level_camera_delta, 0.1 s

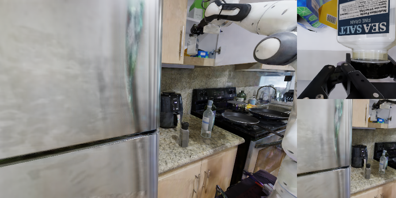R 385 -350 974, -29 34 90, -95 0 -31, 56. Camera 484, 0 21 98, 100 0 0

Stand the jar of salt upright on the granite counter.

R512502462499499500460
